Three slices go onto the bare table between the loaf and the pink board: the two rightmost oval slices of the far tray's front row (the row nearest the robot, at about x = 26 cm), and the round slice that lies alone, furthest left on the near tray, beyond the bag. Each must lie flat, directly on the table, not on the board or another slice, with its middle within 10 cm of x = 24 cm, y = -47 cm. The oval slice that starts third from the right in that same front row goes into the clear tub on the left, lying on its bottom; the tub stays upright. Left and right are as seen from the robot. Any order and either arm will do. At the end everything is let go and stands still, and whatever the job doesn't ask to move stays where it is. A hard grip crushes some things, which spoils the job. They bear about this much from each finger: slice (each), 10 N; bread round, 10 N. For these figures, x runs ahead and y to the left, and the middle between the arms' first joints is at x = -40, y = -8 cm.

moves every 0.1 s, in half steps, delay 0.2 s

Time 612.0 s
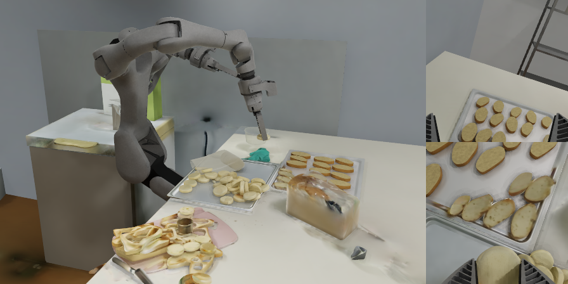C520 R548651678527596499504498400043e461556631 L528608770588533466477468408119e399626833

hold
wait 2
R511524456503512500500e492514482
R525584343506542500500e472546442
R519662206506572500500e444584402
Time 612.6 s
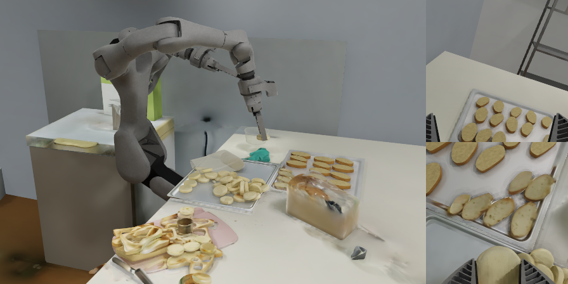C520 R548652676526596500501500400043e459559627 L528608770588533466477468408119e399626833

R503620285503550500500e456564429
R456640262500552500500e441568429
R413670220497560500500e421576424
R421624291494542503500e441556448
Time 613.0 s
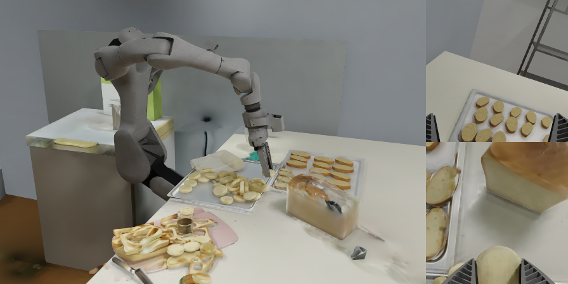C520 R549678630526596493464503407043e451569615 L528608770588533466477468408119e399626833

R448566394496522502500e466534474
R478532450497510500500e485516489
R486520471
R501502496
